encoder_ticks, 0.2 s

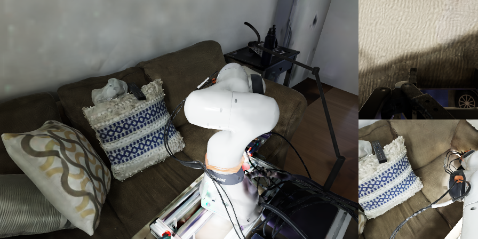R joints -59 92 -16 -53 54 139 78, 630 295 161, -6 29 -96, 100 4 -5, 68. Camera -522 -296 1158, 60 56 -57, 69 -73 0
1382,3100,1865,1450,2658,3628,2933,68

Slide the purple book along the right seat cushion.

1356,3052,1862,1357,2614,3636,2861,68
